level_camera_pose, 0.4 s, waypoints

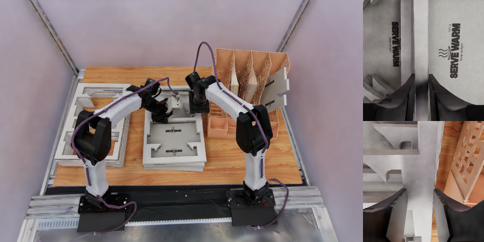R 89 841 518, -3 96 29, 100 2 5, 34. L -57 845 487, 63 78 3, 5 -1 -100, 13. Camera 936, 1 87 49, 100 -2 0
R522710380497596529600502505034 L486711372563578503505499400013

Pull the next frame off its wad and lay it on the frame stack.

R522710380497596529600502506052 L486712371563578502505498400000
